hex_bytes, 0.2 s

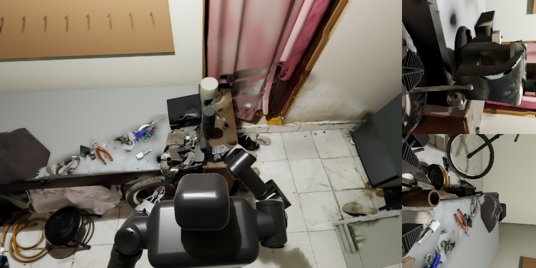R -115 988 416, -95 31 -2, -2 0 100, 67. L -212 1178 322, 48 15 87, 88 0 -48, 0. Camera 1175, 0 87 49, 100 0 0

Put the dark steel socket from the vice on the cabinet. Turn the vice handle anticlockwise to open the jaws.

7F97F985D8008008007347FF80585C800800800FFF
